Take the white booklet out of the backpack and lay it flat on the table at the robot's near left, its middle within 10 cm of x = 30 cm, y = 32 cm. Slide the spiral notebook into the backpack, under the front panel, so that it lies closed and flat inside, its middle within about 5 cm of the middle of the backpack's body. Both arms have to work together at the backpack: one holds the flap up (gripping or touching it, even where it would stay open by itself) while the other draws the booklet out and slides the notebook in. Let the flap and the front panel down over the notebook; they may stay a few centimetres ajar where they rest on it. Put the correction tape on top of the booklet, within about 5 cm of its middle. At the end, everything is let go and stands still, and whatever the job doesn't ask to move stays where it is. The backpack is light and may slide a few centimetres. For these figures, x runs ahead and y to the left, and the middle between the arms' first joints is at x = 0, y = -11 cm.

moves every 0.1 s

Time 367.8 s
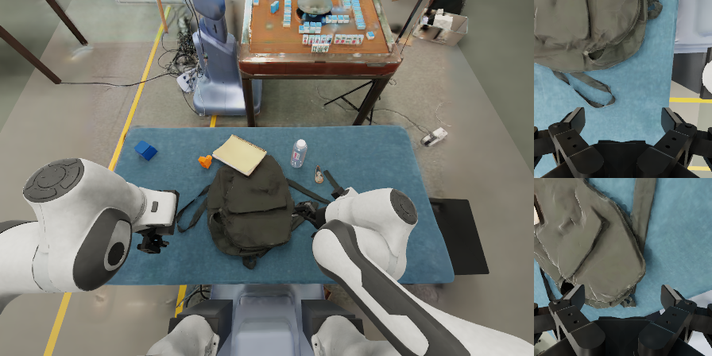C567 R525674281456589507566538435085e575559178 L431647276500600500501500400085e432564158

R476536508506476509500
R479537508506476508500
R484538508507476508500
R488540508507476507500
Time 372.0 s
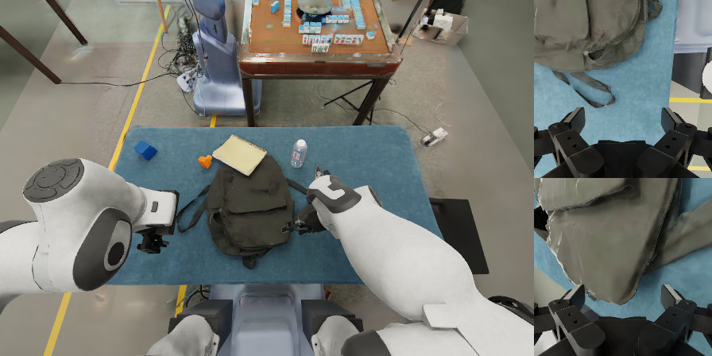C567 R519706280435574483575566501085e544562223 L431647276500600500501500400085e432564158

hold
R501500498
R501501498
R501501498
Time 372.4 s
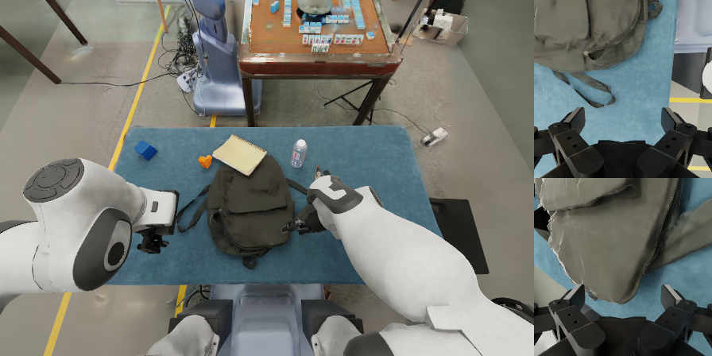C567 R519706280434574484575567501085e544562223 L431647276500600500501500400085e432564158

hold
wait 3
R493509499
R486519497
R480525495
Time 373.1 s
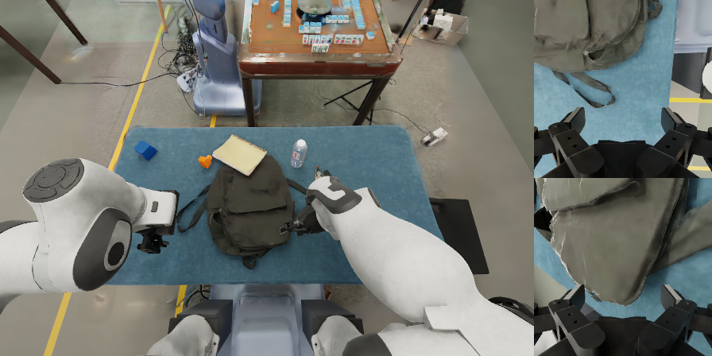C567 R517706280433573484574567500085e544562223 L431647276500600500501500400085e432564158

R479532494
R484528495499500497500
R488522497498500496500
R490510502495503495500
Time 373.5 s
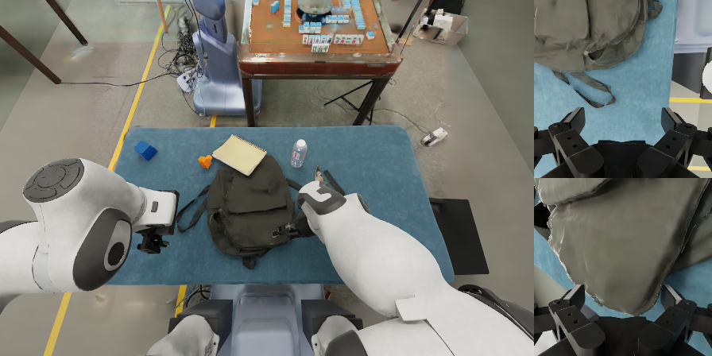C567 R510710277433572484573568498085e540564224 L431647276500600500501500400085e432564158

R490500506493507495500
R489494510489512495493
R488489513487516494493
R494489514486519495493
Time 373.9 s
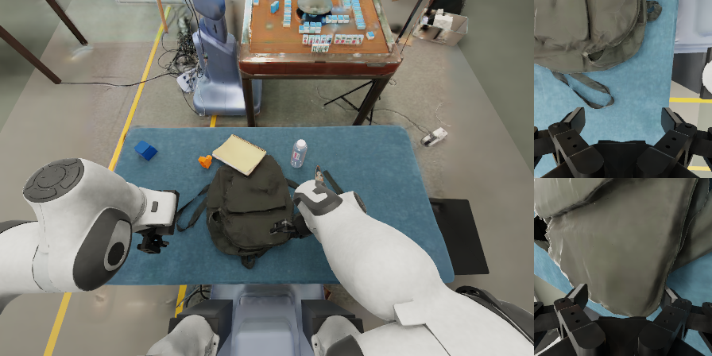C567 R508708278433573485574564482078e540563224 L431647276500600500501500400085e432564158

R499491513486520495500
R504492513486521496478
R508494512485521496478
R509494512485522497478
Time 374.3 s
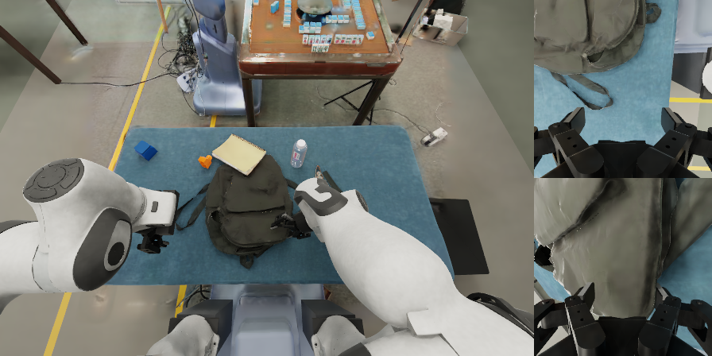C567 R508706281433573488570558458060e542562222 L431647276500600500501500400085e432564158

R509493512485522498492
R508491513485522499500
R508490513485523499500
R508489513485523499500
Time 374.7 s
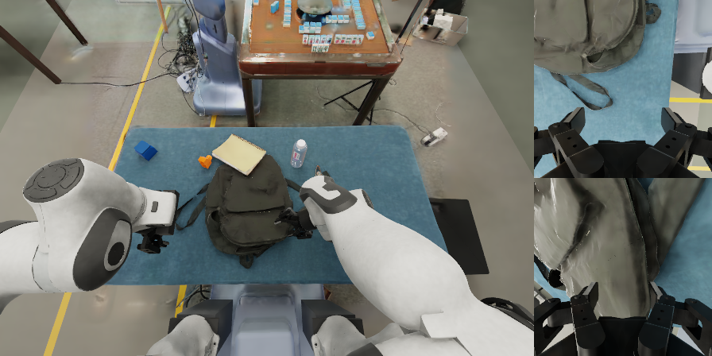C567 R510704284432573492561550438056e543562222 L431647276500600500501500400085e432564158

R508489513485523499500
R507490512485523500500
R508490512485523500500
R507491512485523500488
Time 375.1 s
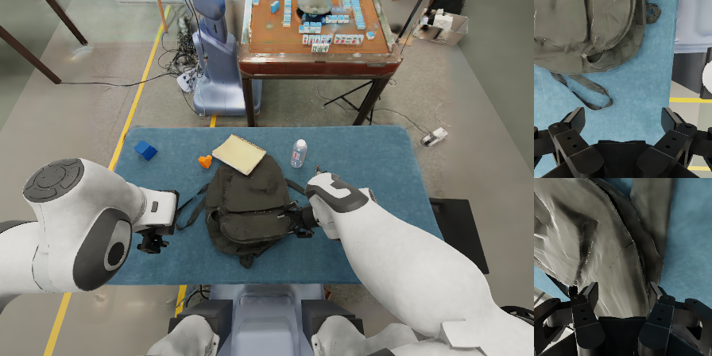C567 R512701287430572496544539419056e546561220 L431647276500600500501500400085e432564158

R507491512485524500488
R506491512484524500488
R504490512484523501500
R503490512484523502500
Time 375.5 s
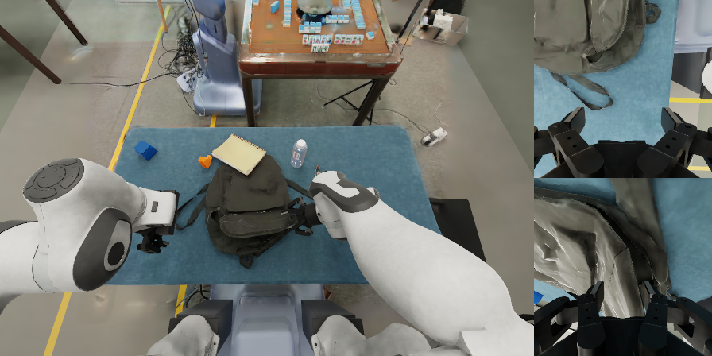C567 R514699290430572500524525406044e548560219 L431647276500600500501500400085e432564158

R503490513484523502500
R503490514484523502472
R502491514484523503472
R501490514485523503473
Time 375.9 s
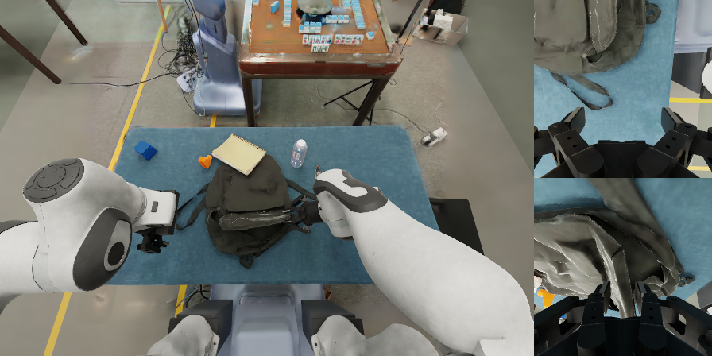C567 R515696293429570505500507400023e551559218 L431647276500600500501500400085e432564158

R500491514485523504486
R500491513485522504484
R499491513485521504484
R499490512487518503484
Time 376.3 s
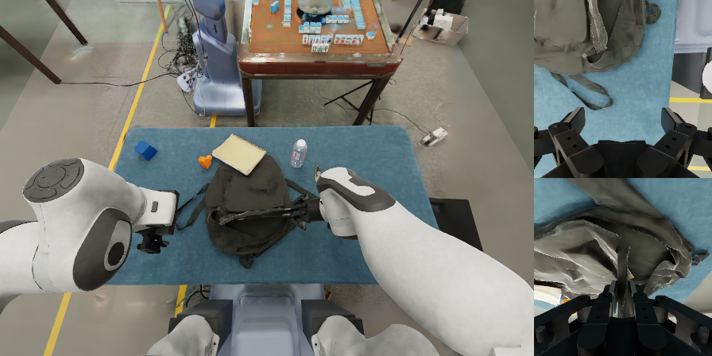C567 R514693296428568509479491403013e552559216 L431647276500600500501500400085e432564158

R499489512489515503487
R498484516491512503488
R497479521492511503488
R495472528492510502490
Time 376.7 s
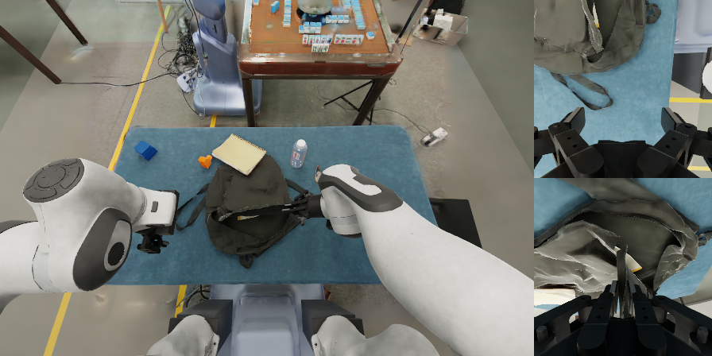C567 R514689300427567512468482407011e554558215 L431647276500600500501500400085e432564158

R494467533492509501490
R494466538492508501490
R493467541492508501490
R493472541492507500490
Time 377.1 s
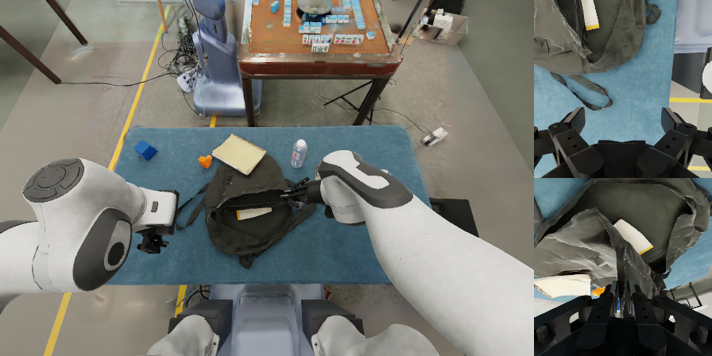C567 R513679310427566515460476412011e555558214 L431647276500600500501500400085e432564158

R492476540492507500490
R494487528493504499490
R496497517494502499490
R498506509495500498490
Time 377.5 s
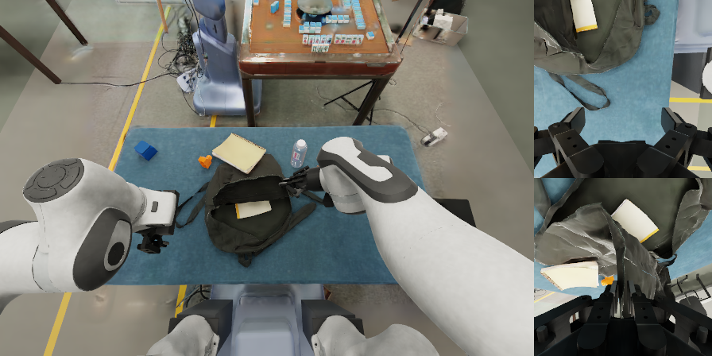C567 R511672317427566517455472415011e555558214 L431647276500600500501500400085e432564158

R499508507496499498490
R499507507497499498490
R498507507497499498490
R498506507497499498490
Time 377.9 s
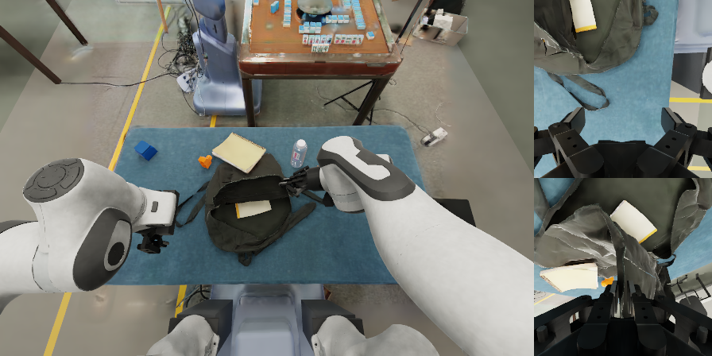C567 R511673317427566516455471416011e554558215 L431647276500600500501500400085e432564158

R498506506498499498490
R499505503
R499504500
R499502498
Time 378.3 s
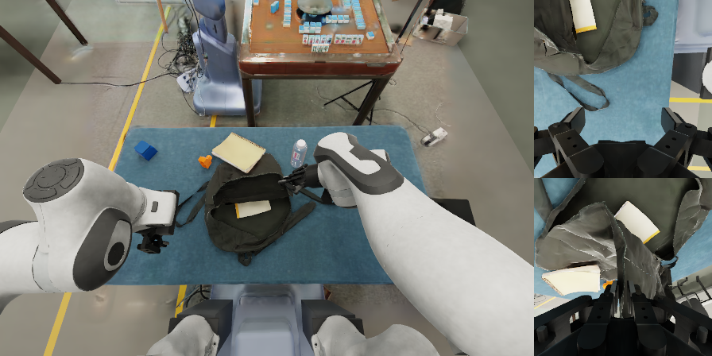C567 R511674320428568515455470416011e551559217 L431647276500600500501500400085e432564158

R500501497
R500500496
R500500496
R500500496
R500500496
R500500497
R500499497
R500499497
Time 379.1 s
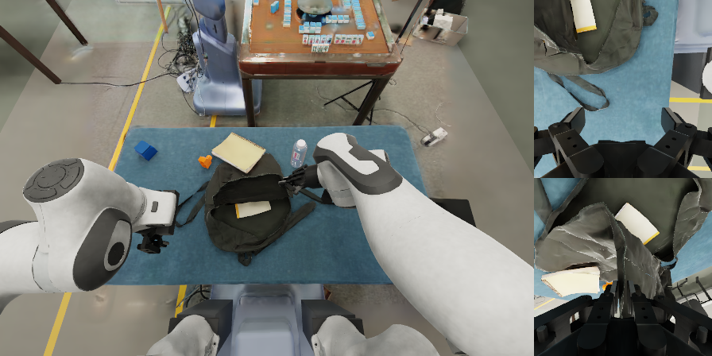C567 R511675319428568514455470416010e551559217 L431647276500600500501500400085e432564158

R500498498
R500498499
R500497499
R500497499
R500497499
R500497499
R500497499 L513507503501499503460
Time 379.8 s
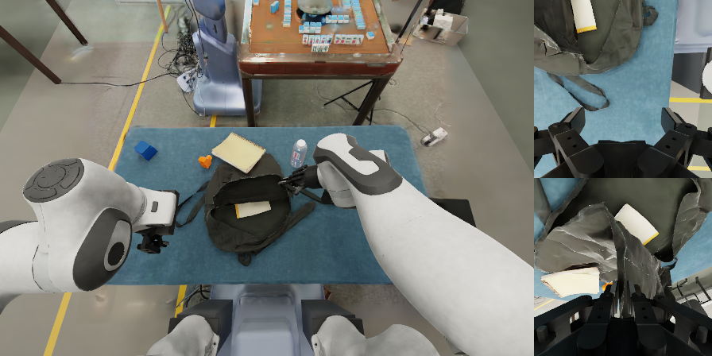C567 R511675319428568514455470416010e551559217 L431647276500600500501500400085e432564158

R500497499 L526514505502498506460
R500498500 L527515506502498506460
L534520506502498507460
L538523508502498507467
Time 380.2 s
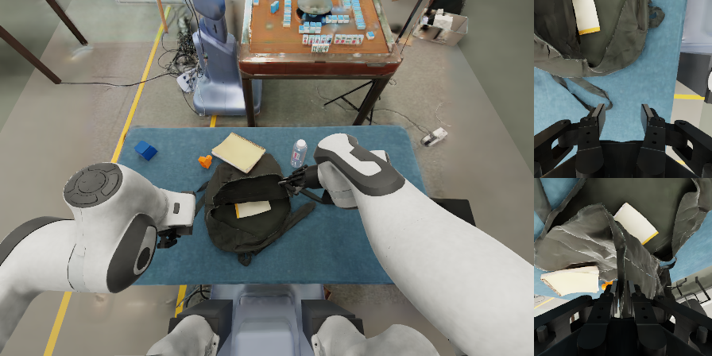C567 R511674319428568514455470416010e552559217 L438650278493600503502503400034e434563159

L542526509503497507478
L533522508502498505492
L534523508501498506500
L535523508501497506500
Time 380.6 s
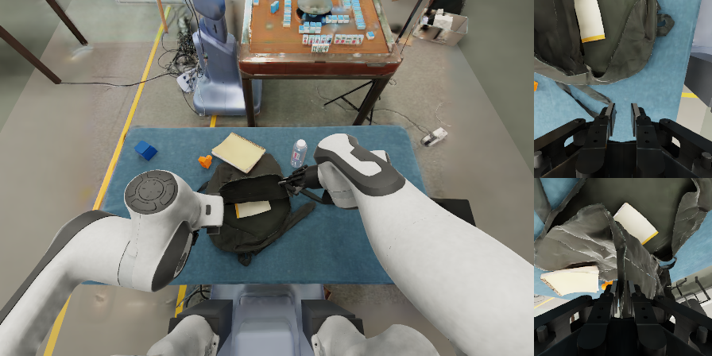C567 R511674319428567514455470416010e552559217 L449656280486599506504506400019e436562162

L540525510502497508500
L533521508502498506500
L534521510502498507500
L535520511502498508500
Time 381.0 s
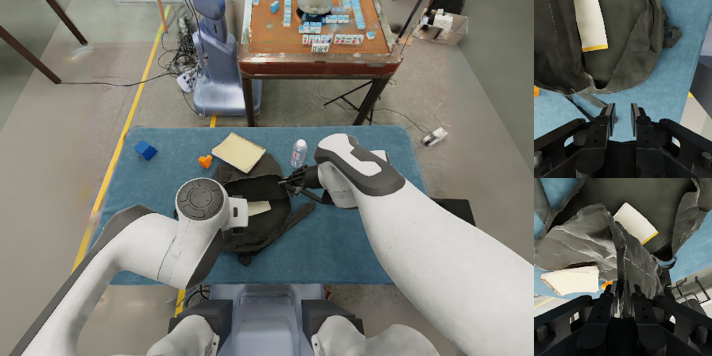C567 R511674319428567514455470416010e552559217 L458662281480598508506510401019e439560168

L540522513502497509500
L533518512501498507500
L534520513501498507500
L534522515502498507500
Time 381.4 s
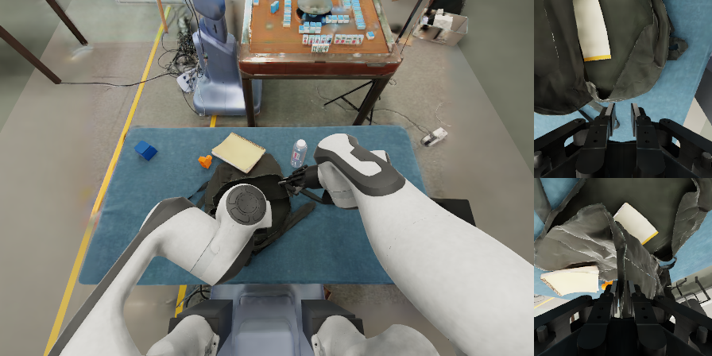C567 R511674319428567514455470416010e552559217 L468666282473596510507512401019e441558174

L538524517503497508500
L531520514502497505500
L532524515504496503500
L532527517506495502500
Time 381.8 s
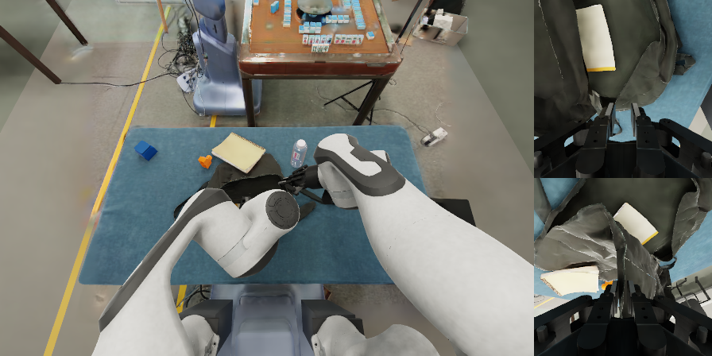C567 R511674319428567514455470416010e552559217 L478672285466593514509518402019e445557186

L534530519509494503500
L528525514506495501500
L530529515508495499500
L529532518512493497500
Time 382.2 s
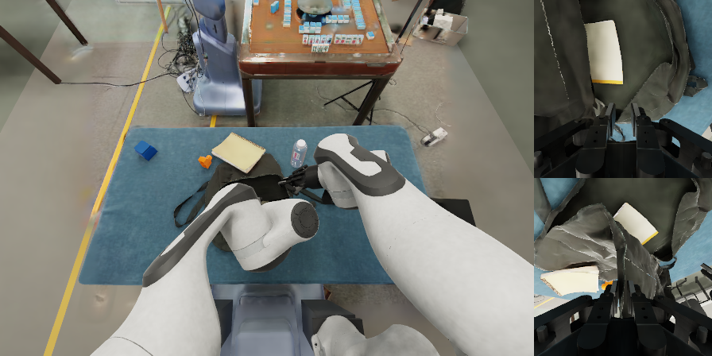C567 R511674319428567514455470416010e552559217 L486679288462590522513529405019e446557197

L526531518512493496500
L529537516514492494500
L530540517516492492500
L531543519519491491500
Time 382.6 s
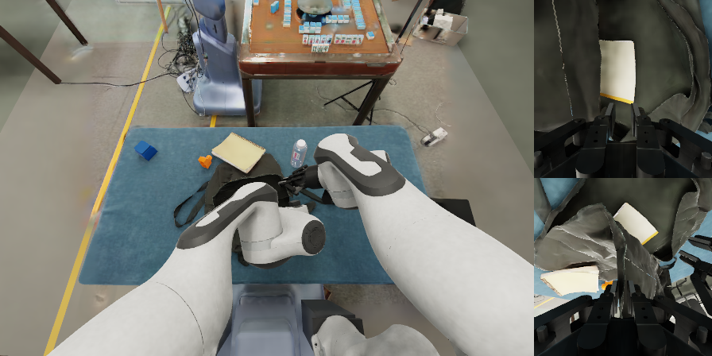C567 R511674319428567514455470416010e552559217 L492687293463586536521546413019e446558210

L533546517519490490500
L534548516519490490500
L534548517519490490500
L525537514513492494500
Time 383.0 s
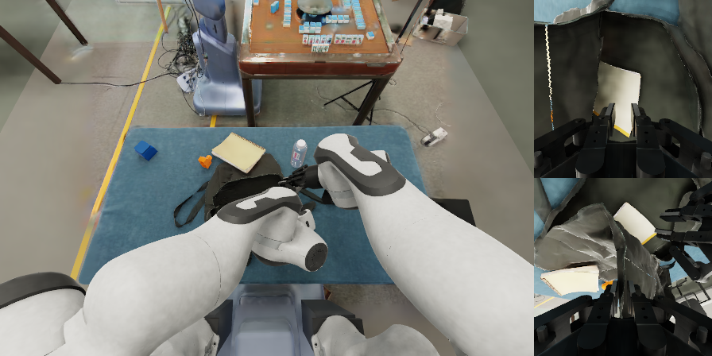C567 R511674319428567515455470416010e552559217 L500699298468580551533560427019e447564226

L516536515509494496500
L509533518506496497500
L504526518505497498500
L501526516503498499500
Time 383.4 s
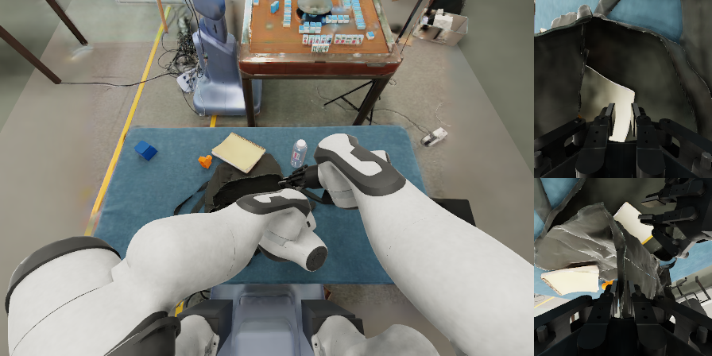C567 R511674319427567515455470416010e552559217 L502707301468578554538563432019e449569237

L500523514
L501521512
L502517509
L503516507
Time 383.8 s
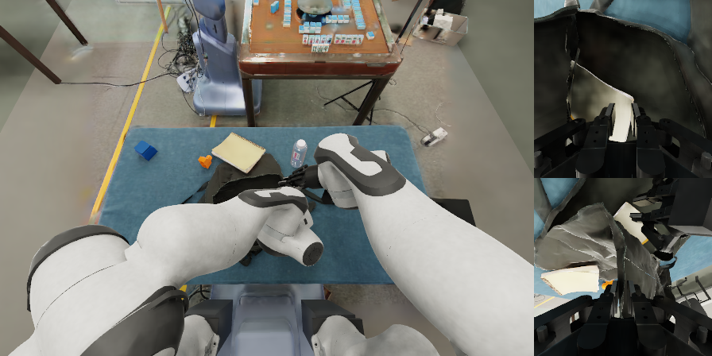C567 R511674319427567515455470416010e552559217 L501712304468578554538563433019e450573241

L503514506
L503513505
L503512504
L504511504
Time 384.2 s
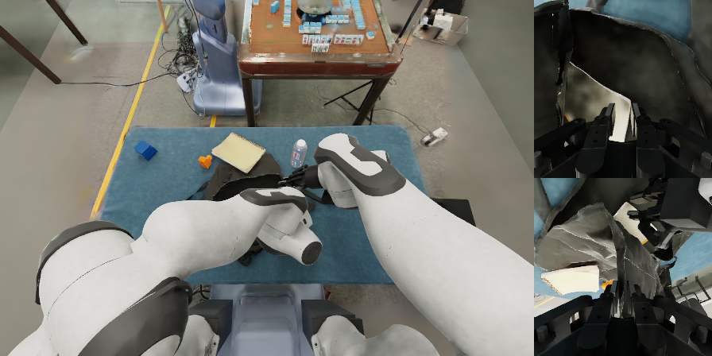C567 R511674319427567515455470416010e552559217 L501714304468578554538563433019e450574243

L504511504
L504511504
L503511503
L503512503
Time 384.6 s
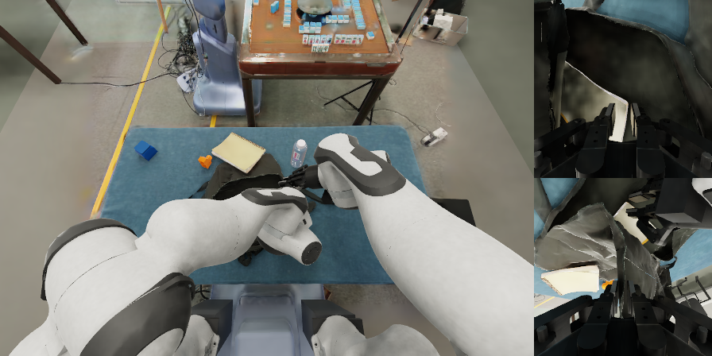C567 R511674319427567515455470416010e552559217 L501715304468578554538563433019e450575244

L503510503
L503508503
L504506504
L504505504
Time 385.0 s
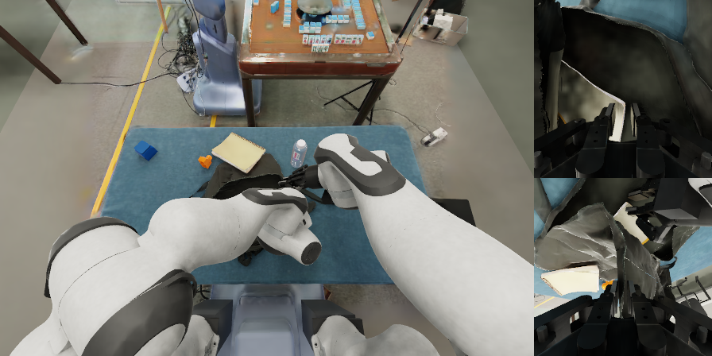C567 R511674319427567515455470416010e552559217 L501716304468578554539563432019e451576245

L504505504
L503505503
L503506502
L502505501
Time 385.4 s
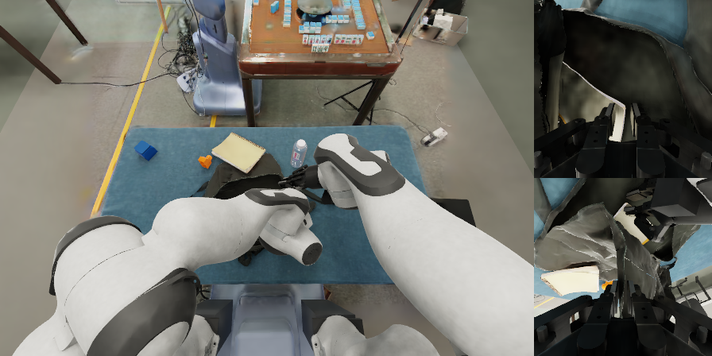C567 R511674319428567515455470416010e552559217 L501717305467576556538564434019e451576245

L501503501
L501504501
L501504501
L501504501
L501500500
L500497500
L501497501
L502497503
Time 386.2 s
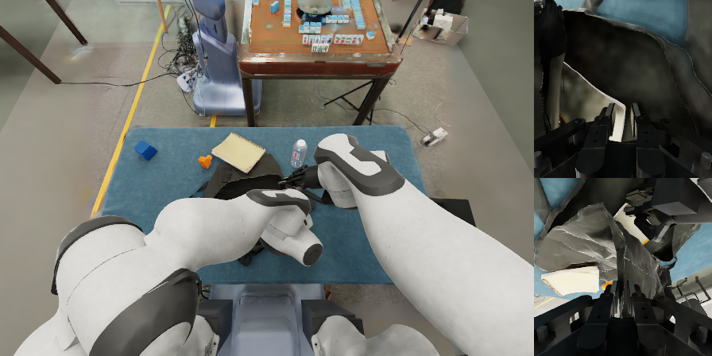C567 R511674319428567515455470416010e552559217 L501717305467576556538565434019e452577245

L503497504
L503498505
L502499503
hold
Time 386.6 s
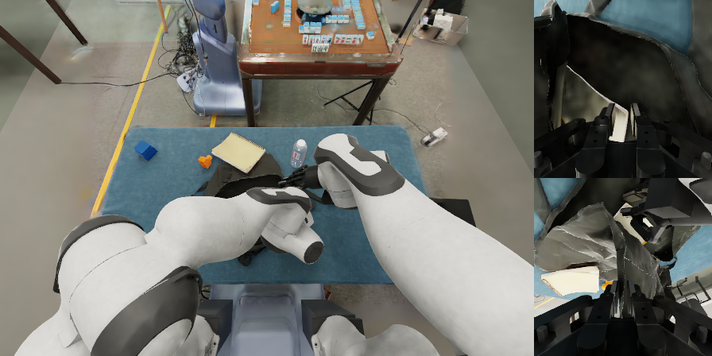C567 R511674319428567515455470416010e552559217 L502717306467576556539565435019e452577246

L500500500
L500501499
L500502499
L500503499
L500504499
L500506499
L500507499499501500494
L499508499499501500494
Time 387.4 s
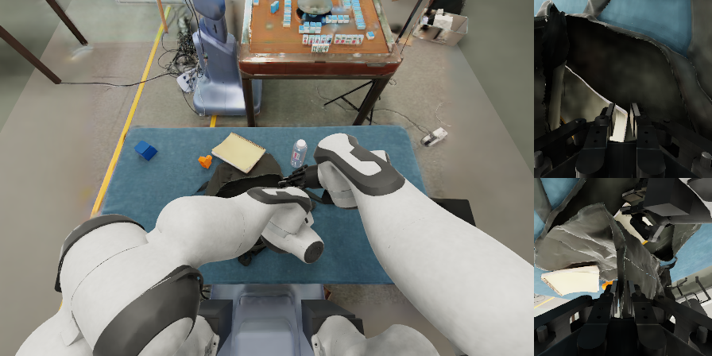C567 R511674319428567515455470416010e552559217 L503717306468576556539565434016e452577246

L499507499499500500489
L499506500499500500494
L499506500499500500495
L499505500
